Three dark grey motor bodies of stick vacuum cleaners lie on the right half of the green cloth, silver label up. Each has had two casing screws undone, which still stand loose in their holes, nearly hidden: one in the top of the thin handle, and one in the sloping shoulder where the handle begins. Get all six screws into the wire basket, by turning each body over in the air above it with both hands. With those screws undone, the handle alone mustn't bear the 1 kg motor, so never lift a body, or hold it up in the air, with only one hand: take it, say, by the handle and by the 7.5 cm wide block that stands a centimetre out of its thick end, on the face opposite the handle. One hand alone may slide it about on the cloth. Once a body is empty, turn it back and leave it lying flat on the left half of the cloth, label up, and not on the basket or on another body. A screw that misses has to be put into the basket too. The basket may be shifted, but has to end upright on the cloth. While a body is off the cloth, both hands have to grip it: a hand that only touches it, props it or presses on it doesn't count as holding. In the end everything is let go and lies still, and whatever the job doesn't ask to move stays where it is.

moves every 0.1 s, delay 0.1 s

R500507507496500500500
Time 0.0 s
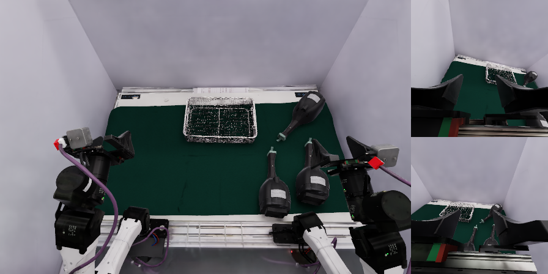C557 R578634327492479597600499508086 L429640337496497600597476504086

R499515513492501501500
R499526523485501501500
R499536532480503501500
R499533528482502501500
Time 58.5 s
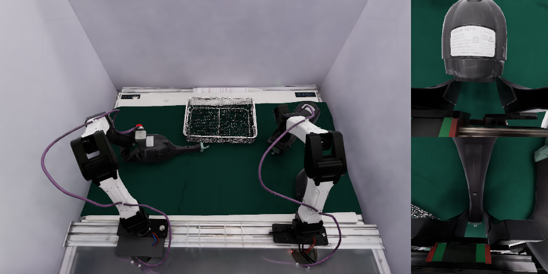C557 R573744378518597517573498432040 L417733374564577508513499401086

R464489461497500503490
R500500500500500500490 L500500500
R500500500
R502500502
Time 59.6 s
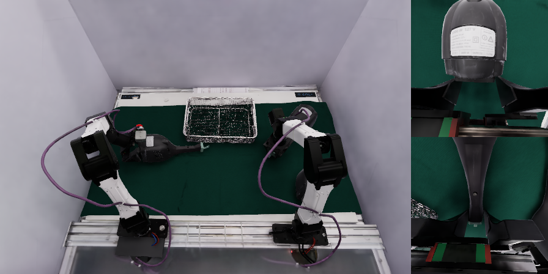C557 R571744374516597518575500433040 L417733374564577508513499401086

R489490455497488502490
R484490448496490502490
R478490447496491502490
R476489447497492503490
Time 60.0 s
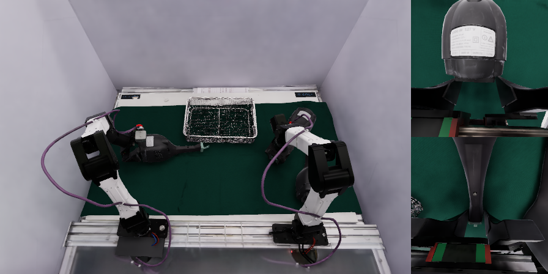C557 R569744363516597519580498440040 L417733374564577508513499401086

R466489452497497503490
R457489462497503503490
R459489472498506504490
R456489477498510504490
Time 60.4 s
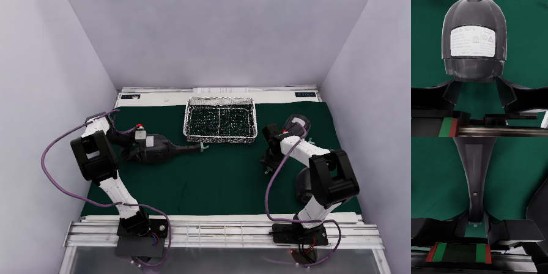C557 R561744354517597518580497440040 L417733374564577508513499401086

R454488480499513504490
R459488483499513504490
R456488488498515503490
R453488493498517504490
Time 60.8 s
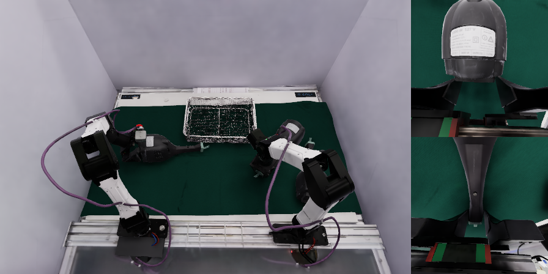C557 R550744351519597516574497433039 L417733374564577508513499401086

R457487495498517504490
R454488496499518504490
R451487498499519504490
R455487498499517504490
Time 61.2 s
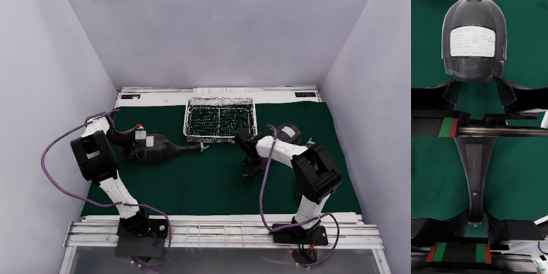C557 R540744352523597513563496422040 L417733374564577508513499401086

R452487498499516505490
R449487497500516505490
R454487496499513506490
R450487493499511506490
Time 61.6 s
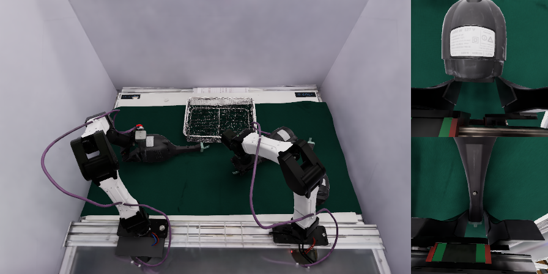C557 R529744354526596511551496414040 L417733374564577508513499401086

R447487489499508506490
R452487489499506506490
R447486487499503507490
R444486487499500507490
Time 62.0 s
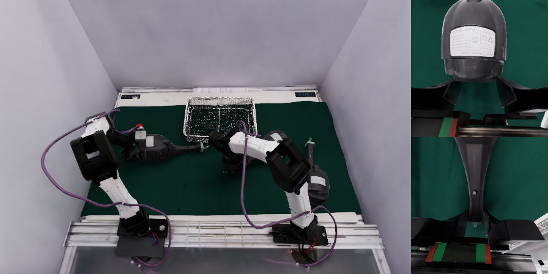C557 R519744353527596510545496411040 L417733374564577508513499401086

R450486489498499507490
R447486482498494508490
R447486475499491508490
R453486476499491509490
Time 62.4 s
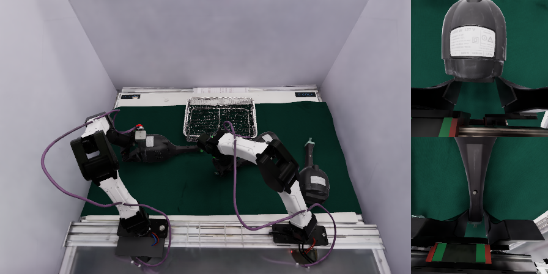C557 R510744351529595510546495411040 L417733374564577508513499401086

R452486468499489509490
R453486462498487509490
R456486463498488509490
R456486458497486509490
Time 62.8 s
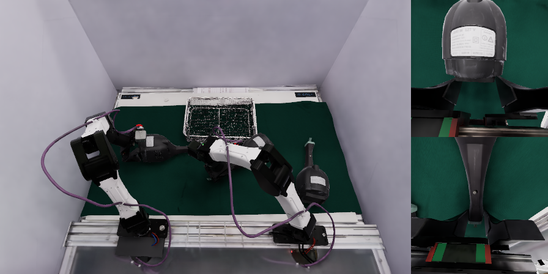C557 R501744343527595513555496417040 L417733374564577508513499401086

R457485453497485509490
R461485457497486509490
R463485452497485509490
R465485449496485509490
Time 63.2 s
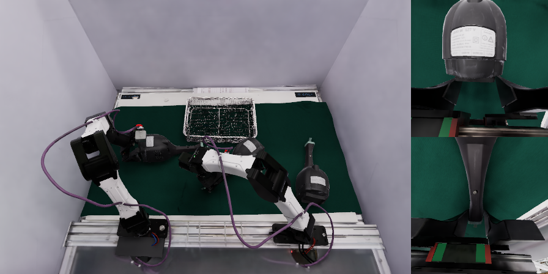C557 R495744334526595516564496423040 L417733374564577508513499401086

R469485453496486508490
R480485450496485508490
R491485447496484508490
R497485453496486508490
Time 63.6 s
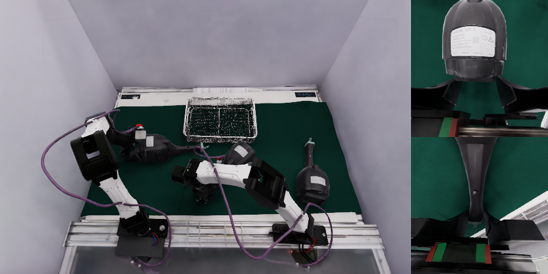C557 R491744324522595520572497431039 L417733374564577508513499401086

R508485451495484507490 L495497500
R517485452494482506490 L490494499
R520485456494483505490 L489493499
R526485457493480504490 L486483497
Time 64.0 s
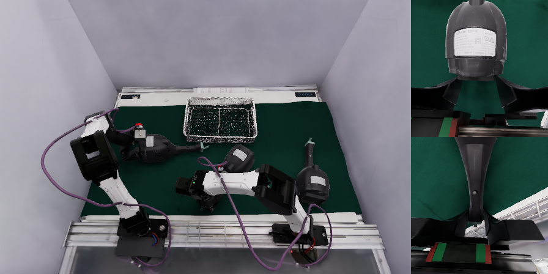C557 R496744315517596523582499443039 L416731375563577508512500401086

R529485460493479504490 L483473494
R524485467493483504490 L485475494
R527485469493480503490 L490474492
R529486472494479503490 L496474489497501499500
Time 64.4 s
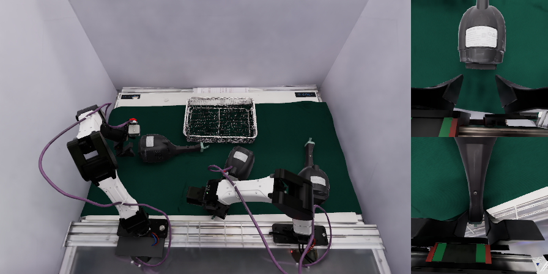C557 R504744308513596524590498458039 L412723376563577510513502401086

R536486472494475503490 L505472493498503500500
R541486473495472502490 L512472497500504501500
R539486478495473503490 L525475498500507502500
R539486482496474503490 L535474500501510502500
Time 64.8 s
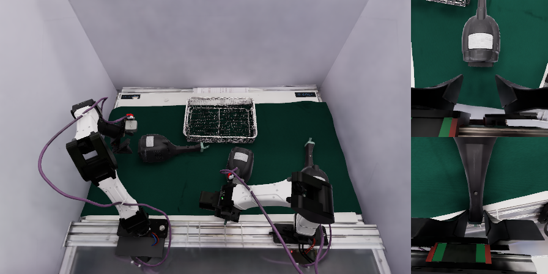C557 R517744303509596525598496479039 L414716376564577507510501401086

R530486485496478504490 L534475501502510503500
R527486489496480504490 L536478502503509503500
R525487492496481504490 L537484501502509502500
R526488494496481505490 L541488502501510502500
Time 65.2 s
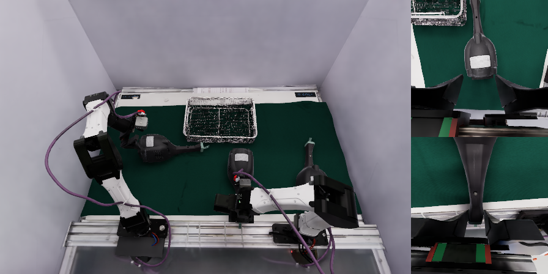C557 R528744301506597525600494499039 L426712378563578500497502400086

R525488494496480505490 L544491502500512502500
R525489495497479505490 L544495502500512502500
R524491495497479504490 L542500501498511501500
R524491496497478504490 L541506500497511501500
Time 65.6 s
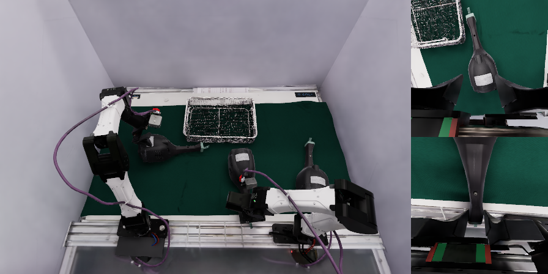C557 R537743301501597524599495515039 L441709379562578492482504402086

R523491497497478505490 L541510500496511501500
R522491497497477505490 L542511499496511501500
R522492500497477504490 L542510499496511501500
R522492502497477504490 L542510498497511501500
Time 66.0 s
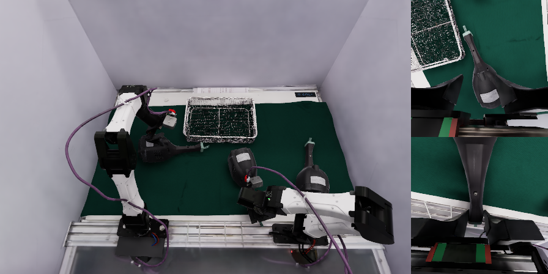C557 R547743303497597523595496530039 L457711380559578480466501406086

R522493504497477503490 L542511497497511501500
R520493505497477504490 L542512495497511500500
R519494506498477504490 L542513495498511500500
R518494507499478504490 L542513494498510500500
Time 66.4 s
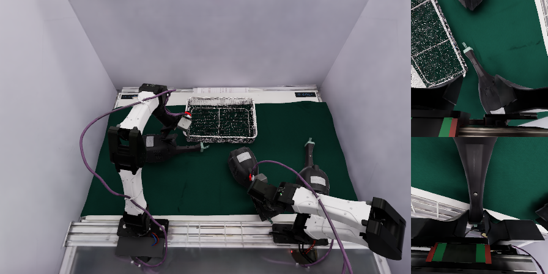C557 R554742306494598520591497542039 L469714379556578471455499411086

R515495507499479504490 L542513493498510500500
R512494506500479504490 L544513493499510499500
R510495506500480504490 L543513493499510499500
R507495505500481504490 L544514492499509499500
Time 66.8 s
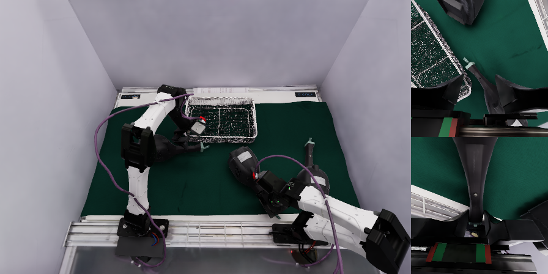C557 R560742309493598517585497552039 L483718375551578462443497418086

R504495504500482505490 L544514492500509498500
R501495502500483505490 L544514491500509498500
R498495500500486505490 L531510495500506498500
R495497499502487507490 L528509496501505497500
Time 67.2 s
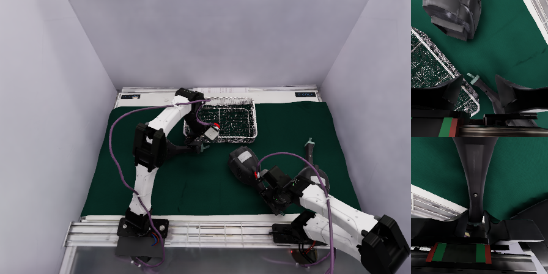C557 R564742311493598516581496559039 L495722372545578456434496425086

R493500498502488508490 L525509496500504497500
R492501497503488509490 L526509496500504497500
R491501497502488509490 L525509497500503497500
R490499497502489509490 L522508495500503497500
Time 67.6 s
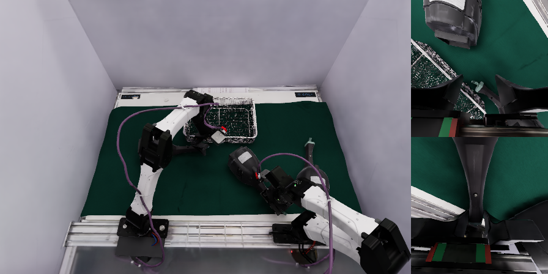C557 R565744312492598519579495561039 L501724370543578454430497429086

R489497496501490509490 L519506496500502497500
R488497496500490508490 L516504499500501497500
R488497496500491508490 L516504500500501497500
R488497496500491508490 L515505499
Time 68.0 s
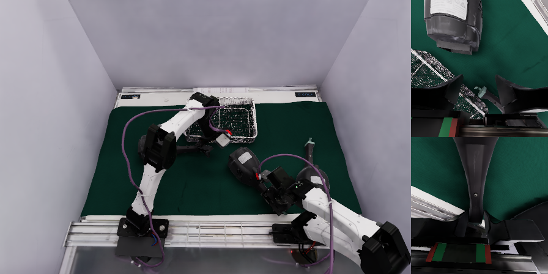C557 R565744312490598520579495562039 L505725369542578453428497431086

R488496496500491508490 L515505497499501497500
R488497496500491507490 L515505497
R489497497499493507490 L513504499
R491497498499495505490 L511503500
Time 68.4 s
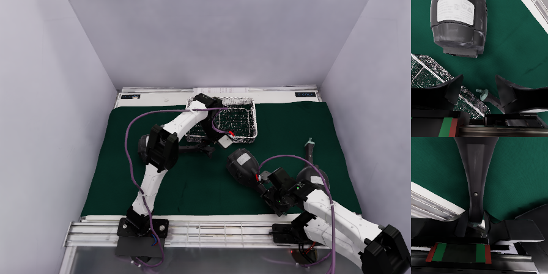C557 R564744311486597519575498566040 L507726368541578452426497432086

R492497499500497504490 L509502501
R495497501 L508502502500499497500
R496497502 L508502502500500497500
R497498502 L507502501
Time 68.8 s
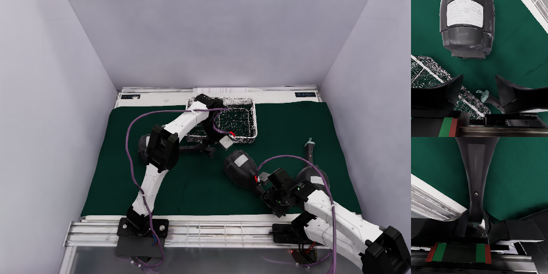C557 R563744310483597517573501568039 L508727368542577452427498432086

R498498502 L505501500
R498498502 L503500499
R498498503
R498498503
